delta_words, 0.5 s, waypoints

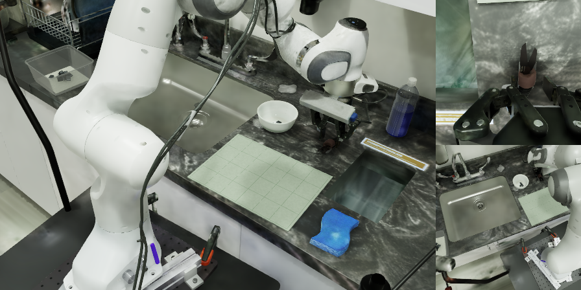R 317 806 1017, 0 100 1, -77 0 64, 46. Camera 830, 1 63 78, 100 -1 0

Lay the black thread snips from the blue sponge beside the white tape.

R left 27 up 68 near 36 tipaway 0 close 1
